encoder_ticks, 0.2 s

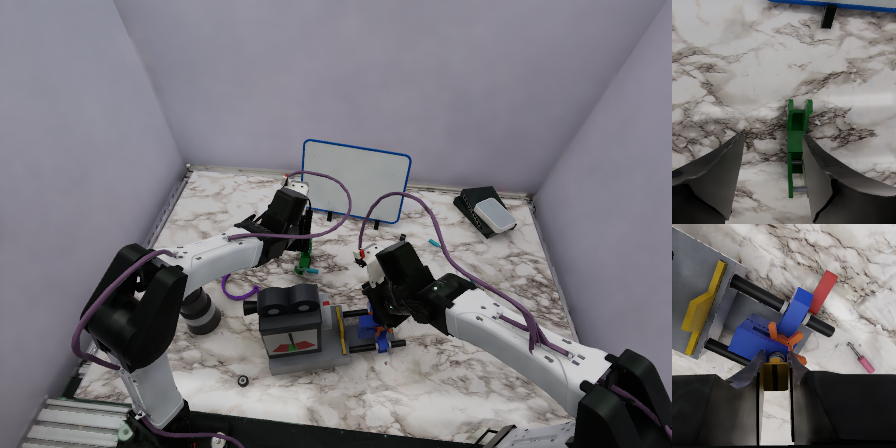R joints 40 85 58 -30 -1 -2, 258 -81 107, 39 36 -84, 68 -73 0, 19. L joints -26 103 69 -7 -17 -16, 443 140 107, 77 -4 -64, -5 -100 0, 52. Camera -77 5 810, 63 4 -78, 9 -100 3
2499,3015,2703,1710,2032,2021,19,1754,3226,2831,1967,1859,1869,52

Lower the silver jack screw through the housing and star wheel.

2499,3015,2703,1710,2032,2019,40,1754,3226,2831,1967,1859,1869,53
